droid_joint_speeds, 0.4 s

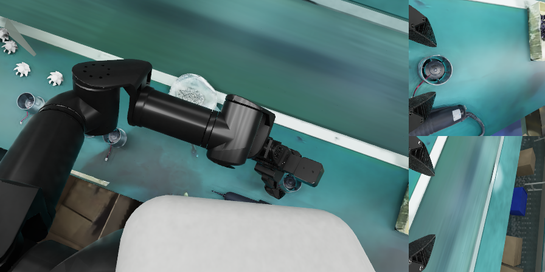R joints 3 -7 -48 -130 31 47 93, 381 -445 254, 77 31 -55, 38 -92 2, 92. L joints -56 17 -91 -104 37 51 -17, 265 -175 53, -9 -58 -81, -99 17 0, 74. Camera 161 40 880, 16 6 -98, 35 -94 0

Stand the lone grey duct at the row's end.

[0.00, 0.00, 0.00, 0.00, 0.00, 0.00, 0.00, 0.00, 0.04, -0.07, -0.04, 0.12, -0.04, -0.07, 0.00, 0.21]
